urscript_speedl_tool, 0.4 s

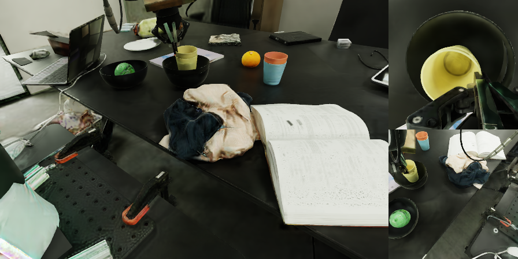R -72 243 797, 14 99 3, -98 14 -16, 3. Camera 371, -2 59 81, 100 3 0

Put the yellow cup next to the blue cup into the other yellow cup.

speedl(in_tool([0.005, 0.005, -0.005, -0.04, -0.01, 0.00]), a=5)
rq_move(155)
